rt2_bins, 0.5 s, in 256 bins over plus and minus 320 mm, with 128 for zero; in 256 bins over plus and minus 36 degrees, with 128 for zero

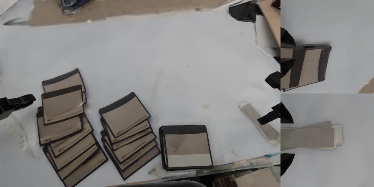R 298 -552 48, 0 0 -100, 31 -95 0, 57. L 511 432 69, 59 -43 -68, 15 -77 62, 23. Camera 149 4 720, 45 -6 -89, -14 -99 0

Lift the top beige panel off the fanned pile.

0 128 128 128 128 128 128 97 131 126 124 129 128 128 196
